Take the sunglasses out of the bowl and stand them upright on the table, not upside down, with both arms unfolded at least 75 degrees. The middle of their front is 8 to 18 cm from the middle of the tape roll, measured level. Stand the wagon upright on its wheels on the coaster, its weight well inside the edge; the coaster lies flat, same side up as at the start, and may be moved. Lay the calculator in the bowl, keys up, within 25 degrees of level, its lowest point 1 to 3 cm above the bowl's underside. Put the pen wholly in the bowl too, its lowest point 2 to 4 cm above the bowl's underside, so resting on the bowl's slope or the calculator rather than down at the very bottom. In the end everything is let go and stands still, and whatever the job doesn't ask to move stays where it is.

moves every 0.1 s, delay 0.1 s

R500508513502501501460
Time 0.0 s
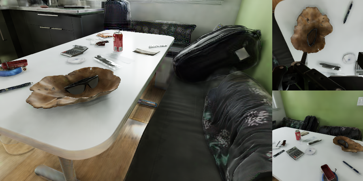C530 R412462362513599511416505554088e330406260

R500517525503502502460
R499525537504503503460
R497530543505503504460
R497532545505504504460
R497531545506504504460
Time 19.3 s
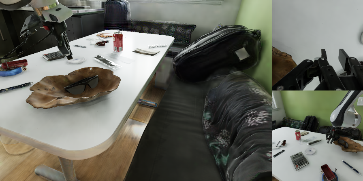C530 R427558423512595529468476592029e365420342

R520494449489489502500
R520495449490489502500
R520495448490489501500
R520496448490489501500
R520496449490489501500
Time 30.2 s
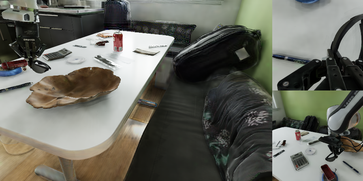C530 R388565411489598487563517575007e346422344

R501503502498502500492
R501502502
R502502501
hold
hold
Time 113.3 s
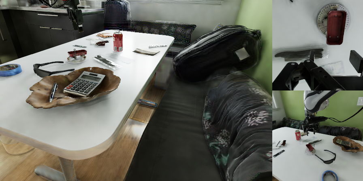C530 R425538467509599507439500579066e374440355

R500485482
R498494490
R498499495
R498500498
R498499499
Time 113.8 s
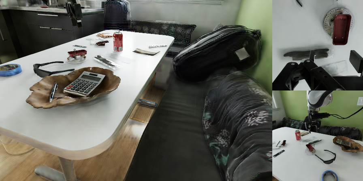C530 R425533461509599506439501579066e374434352

R499497500
R499497501
R500497501
hold
hold
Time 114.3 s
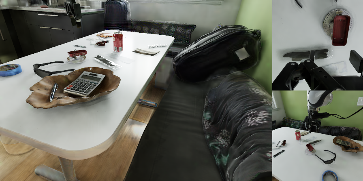C530 R425533461508599506439500579066e373433351

R502501500
R503501500
R502501500
hold
hold
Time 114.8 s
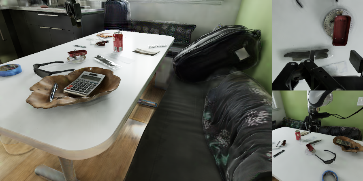C530 R425533461508600506439501579066e374433351

hold
hold
hold
hold
hold
hold
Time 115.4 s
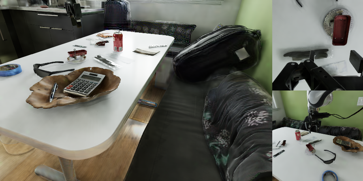C530 R425533461509599506439501579066e374433351

hold
hold
hold
hold
hold
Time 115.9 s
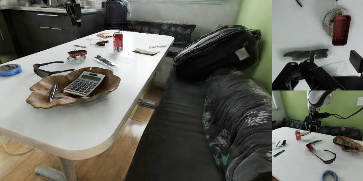C530 R425533461509599506439501579066e374433351

hold
hold
hold
